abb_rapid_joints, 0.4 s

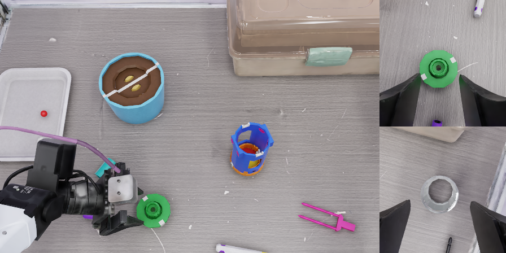R joints -27 105 75 -23 -28 -33, 426 -451 100, 69 18 -70, 26 -96 1, 87. L joints -11 66 29 -27 55 58, 189 144 82, 9 -86 -50, -99 -11 1, 56. Camera 0 8 856, 42 4 -90, 2 -100 -4
T_ROB_R: MoveAbsJ [-27.0,104.5,74.5,-22.9,-28.2,-32.8], vmax, fine, tool0;
T_ROB_R: g_MoveTo 87.0;
T_ROB_L: MoveAbsJ [-10.7,66.1,29.5,-26.8,55.3,57.9], vmax, fine, tool0;
T_ROB_L: g_MoveTo 55.8;

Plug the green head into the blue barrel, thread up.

T_ROB_R: MoveAbsJ [-25.9,107.3,73.1,-17.5,-26.9,-31.5], vmax, fine, tool0;
T_ROB_R: g_MoveTo 88.1;
T_ROB_L: MoveAbsJ [-13.8,69.4,24.8,-10.8,53.0,51.3], vmax, fine, tool0;
T_ROB_L: g_MoveTo 54.8;
